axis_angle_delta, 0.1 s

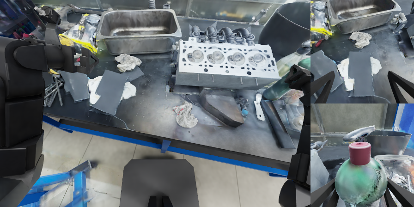R 563 -567 181, 95 -31 -5, -31 -95 1, 70. L 540 266 258, 74 -20 -65, -26 -97 0, 99. Base. Camera 219 24 515, 50 0 -87, 0 -100 -1

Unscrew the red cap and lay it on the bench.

right position: 0.0 0.0 1.1; rotation: -0.19 -0.93 0.30 1.3; gripper: 3.0
left rotation: 0.20 0.83 0.52 0.1
base: 0.0 0.0 0.0
